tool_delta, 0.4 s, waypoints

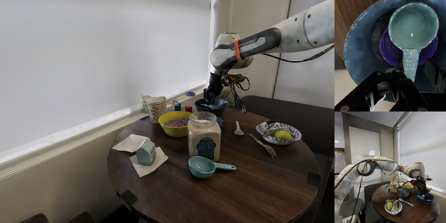R 208 322 857, -17 97 18, -78 -3 -62, 36. Camera 393, -3 38 92, 100 8 0

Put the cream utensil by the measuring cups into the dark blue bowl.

R611545419506500520501
